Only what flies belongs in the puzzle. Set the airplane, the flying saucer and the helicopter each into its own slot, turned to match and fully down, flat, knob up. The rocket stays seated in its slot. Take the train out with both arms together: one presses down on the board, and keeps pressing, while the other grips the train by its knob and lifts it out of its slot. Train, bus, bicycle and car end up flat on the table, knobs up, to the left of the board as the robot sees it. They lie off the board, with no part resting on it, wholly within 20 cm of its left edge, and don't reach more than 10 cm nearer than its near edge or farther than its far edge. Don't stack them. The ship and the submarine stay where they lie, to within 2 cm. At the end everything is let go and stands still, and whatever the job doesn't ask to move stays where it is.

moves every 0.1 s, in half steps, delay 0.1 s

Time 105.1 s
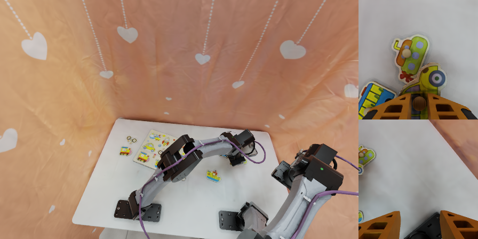C552 R610656298525593525571500429034 L584694338545588512521502402010

L419470557500470498490
L419482551498470498490
L419488551498470498490
L425486554500470496490
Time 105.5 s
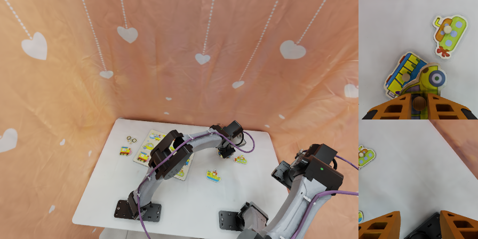C552 R610656298525593525571500429034 L571691346542589517535502406010

L427482556502470494490
L427478556504470494490
L427478556506470492490
L427478556506470492490
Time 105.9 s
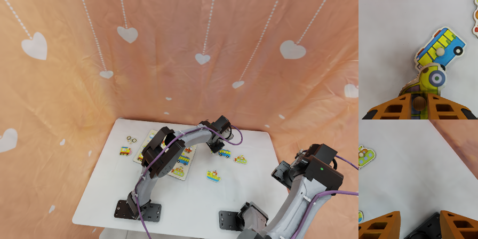C552 R610656298525593525571500429034 L558691354537590521548501412010

L427480554506470492490
L427480552506470494490
L425480550506472494490
L425480548506472494490
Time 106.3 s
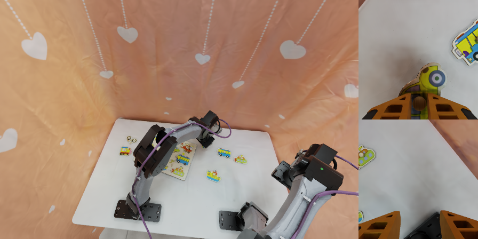C552 R610656298525593525571500429034 L544691362533590527561501421010

L420482547506470494490
L420484545506470494490
L420484543506470494490
L420484543506470494490
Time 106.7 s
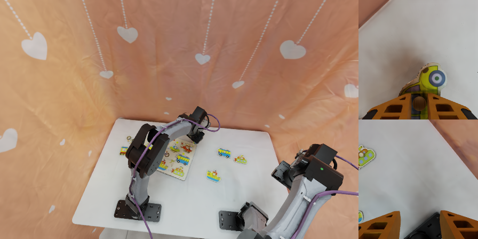C552 R610656298525593525571500429034 L532691367529591530570501429010

L418484543506470494490
L416484541506472494490
L416484537506472496490
L416484535506472496490
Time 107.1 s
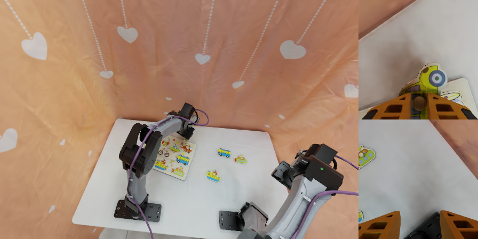C552 R610656298525593525571500429034 L517690374524591534581501441010

L416486531506472496490
L413486529504470496490
L411488529504470496490
L413488527506470496490
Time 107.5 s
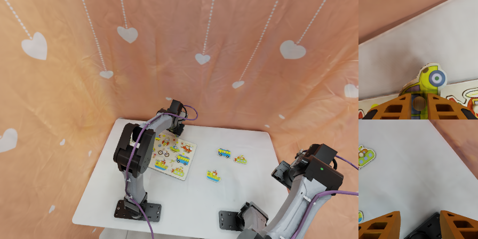C552 R610656298525593525571500429034 L505690378520591537587501451010

L411488523504470498490
L411488519504470498490
L411488521504470498490
L409488517504470498490
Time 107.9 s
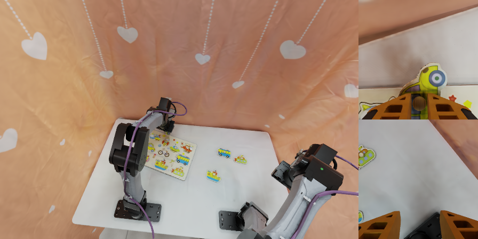C552 R610656298525593525571500429034 L489690382514591539594501466010

L409488515504470498490
L409488513504470498490
L408488511504470498490
L408488511502470498490
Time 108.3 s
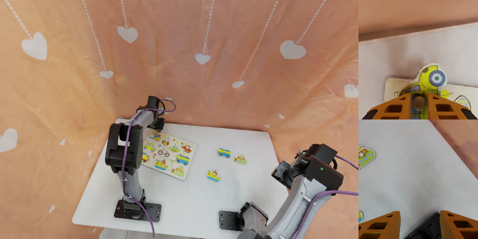C552 R610656298525593525571500429034 L476690384509591541598500478010

L408488509502470498490
L408488509502470498490
L410494511502470498490
L411500513502470500490
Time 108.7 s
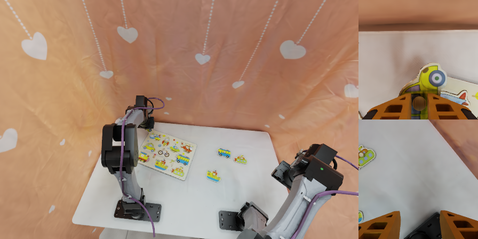C552 R610656298525593525571500429034 L461690385503591541600500493010

L421516512502472500490
L433532512500476498490
L447540513500480498490
L465532514502486498490
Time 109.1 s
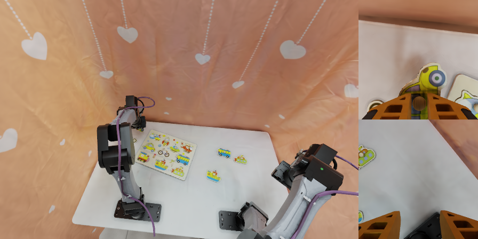C552 R610656298525593525571500429034 L450691385498591541600500505010

L473530514504488500490
L475530511504490500490
L474536507502488500490
L474542503498488498490
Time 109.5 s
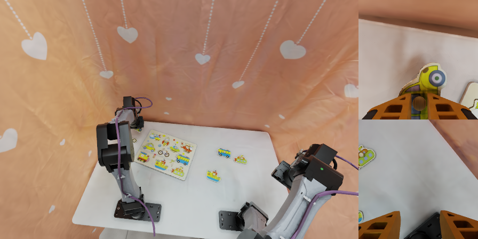C552 R610656298525593525571500429034 L446693386496590543600500509010

L478542501498490498490
L480540501498490498490
L478538501500490498490
L478538499500490498490
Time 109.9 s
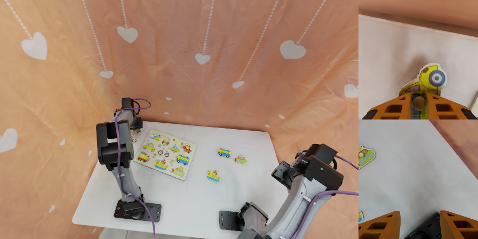C552 R610656298525593525571500429034 L444696387495591542599500511010

L482536499500492498490
L488530499498494498490
L492526500498494498490
L492524500
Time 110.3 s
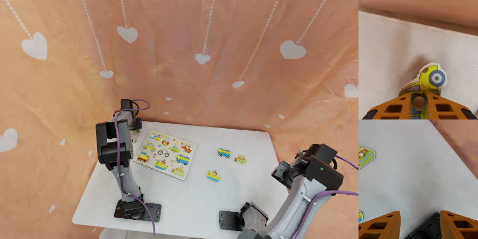C552 R610656298525593525571500429034 L442697386495591542599500513010

L492524500
L492524500
L494520498
L494512498
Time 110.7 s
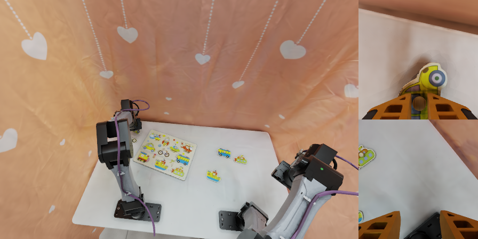C552 R610656298525593525571500429034 L442699387495591541599500514010

L498506498
hold
hold
hold
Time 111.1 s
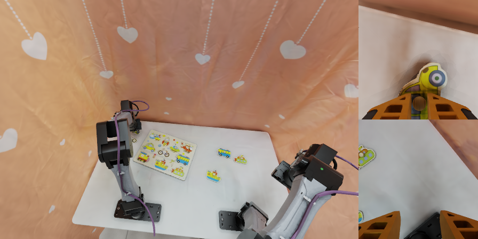C552 R610656298525593525571500429034 L441700387494591541599499516010

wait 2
L500514500
L500528500
L500532500
L500526500
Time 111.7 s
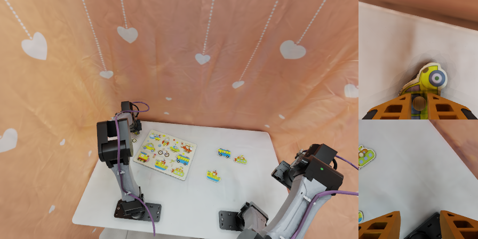C552 R610656298525593525571500429034 L441703386494591540599499516010

L500510504
L500504504
L500504502
hold
